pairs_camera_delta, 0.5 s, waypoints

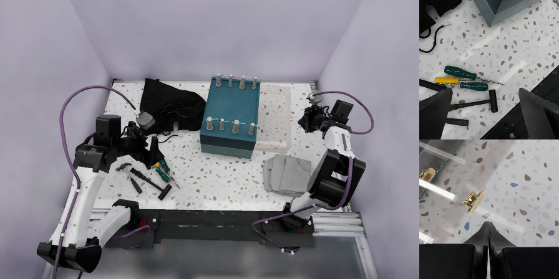R 389 -80 1006, -35 -39 85, 91 -36 21, 0. L -200 35 834, 58 -14 80, 75 46 -47, 85. Camera 979, -1 -50 -87

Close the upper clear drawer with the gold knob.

R: position x=-4 y=-11 z=+7 rotation rx=+2.4 ry=-2.7 rz=-3.7 | L: position x=+0 y=+0 z=+0 grip=+1
